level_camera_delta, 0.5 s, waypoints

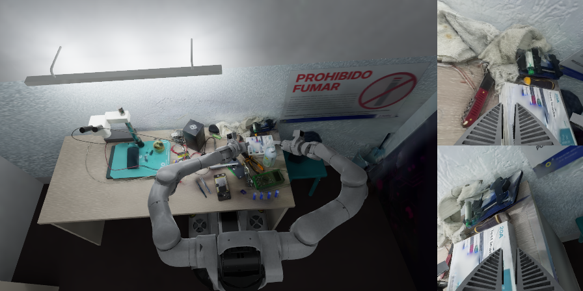R 324 1320 840, -41 70 58, 85 53 -4, 20. L 139 1320 840, 42 67 61, 85 -52 -1, 18. Camera 1367, -2 85 53, 100 2 0

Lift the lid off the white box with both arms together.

R493507499500500500501 L507506501500500500501
